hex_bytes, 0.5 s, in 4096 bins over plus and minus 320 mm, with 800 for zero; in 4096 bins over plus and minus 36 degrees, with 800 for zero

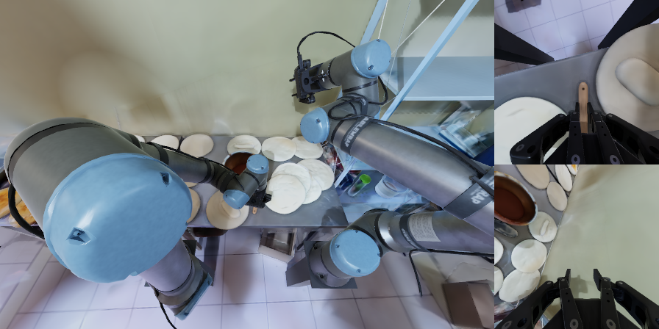R 179 327 643, -34 57 75, -24 -82 52, 50. L 36 755 364, 0 100 0, -97 0 23, 19. Camera 771, -1 78 62, 100 1 0

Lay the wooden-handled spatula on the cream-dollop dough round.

8008008008008008006F18AF7E9800803806789FF6
